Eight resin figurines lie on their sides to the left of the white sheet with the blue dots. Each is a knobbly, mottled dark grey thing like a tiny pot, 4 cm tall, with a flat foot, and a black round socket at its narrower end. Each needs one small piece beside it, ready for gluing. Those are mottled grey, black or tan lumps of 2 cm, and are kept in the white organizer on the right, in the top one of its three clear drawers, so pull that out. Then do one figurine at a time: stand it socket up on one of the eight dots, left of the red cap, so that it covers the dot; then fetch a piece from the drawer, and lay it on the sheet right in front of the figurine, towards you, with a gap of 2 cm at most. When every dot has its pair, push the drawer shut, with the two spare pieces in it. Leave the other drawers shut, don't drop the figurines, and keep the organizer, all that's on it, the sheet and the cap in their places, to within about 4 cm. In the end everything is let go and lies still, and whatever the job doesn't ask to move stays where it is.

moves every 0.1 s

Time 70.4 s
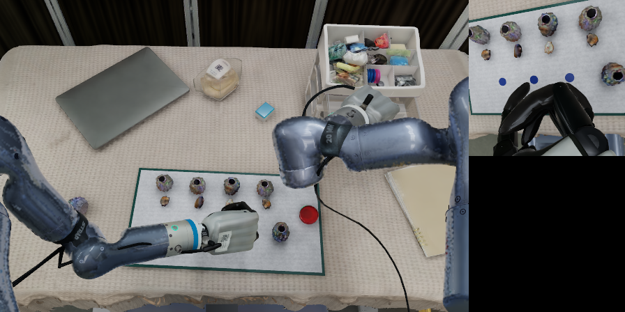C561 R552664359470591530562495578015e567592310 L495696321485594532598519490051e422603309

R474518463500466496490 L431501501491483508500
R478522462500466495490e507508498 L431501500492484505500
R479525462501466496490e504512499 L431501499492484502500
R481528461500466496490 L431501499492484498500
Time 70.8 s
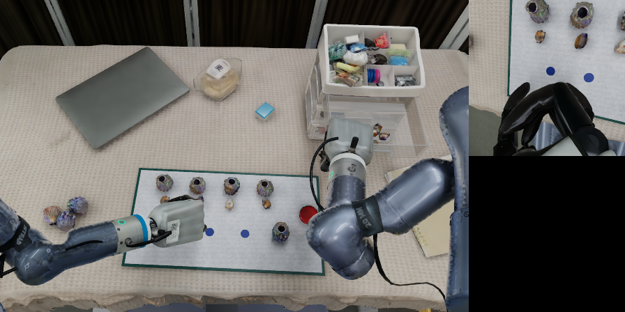C561 R543673344464592516518490598015e570596309 L467696321475596514597524511051e408594302

R482528460501466497490 L431500499492484495500
R482529460501467498490 L430500500494485493500
R483529460501467498490 L432499500496486491500
R483529461502466498490 L433499498497487489500
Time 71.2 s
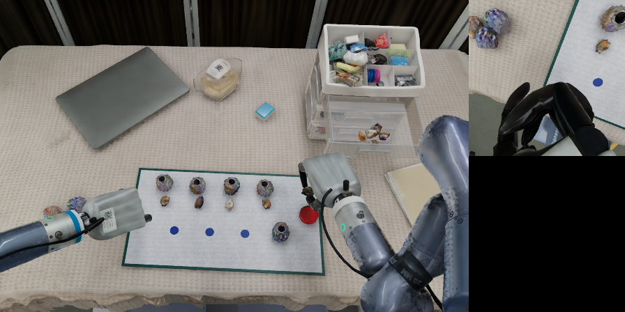C561 R535683329463593501470487594015e572604307 L439696322486599500594513531051e394591291

R483530461503466498490e508523492 L434499497498488487500
R484533463503466499490e507522492 L441500497499491489500
R486534466502467499490 L449501496499493491500
R489537472502471499490 L462502497500496494500
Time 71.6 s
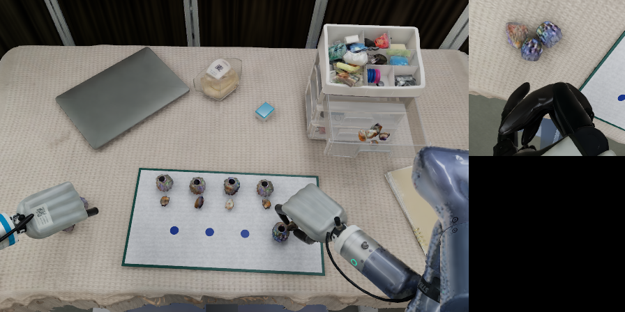C561 R528696316466593488430483570015e573613305 L415696322501600497590501543052e388596283

R490539478502476500490 L468504497
R495538486501486499490 L486503497
R498535492500494499490 L497501498
R500520496 L503500499
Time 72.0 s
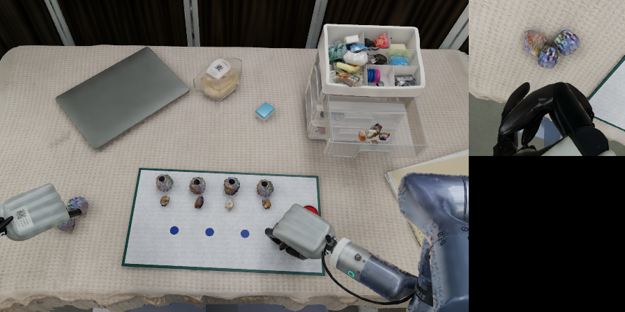C561 R526709311469594484419483556015e571622302 L408697322502600497590500544052e386600280

R500507498 L502500499
R500501499 L502500499
L502500499
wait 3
R501508500 L501509500
R501516500 L501517500
